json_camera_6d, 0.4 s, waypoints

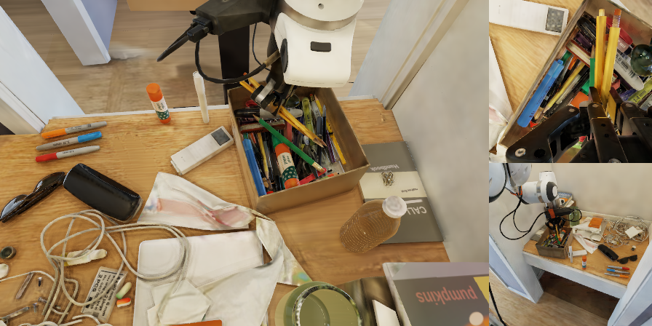R 53 -97 497, -10 35 93, 68 -66 32, 13. Camera 553, 0 -45 -89
{"arm": {"position": [0.053, -0.097, 0.497], "rotation": [-0.722, -0.670, 0.173, 0.685, -0.655, 0.319], "gripper": 0.013}}

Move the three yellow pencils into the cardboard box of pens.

{"arm": {"position": [0.086, -0.084, 0.530], "rotation": [-0.741, -0.661, 0.121, 0.657, -0.673, 0.340], "gripper": 0.000}}
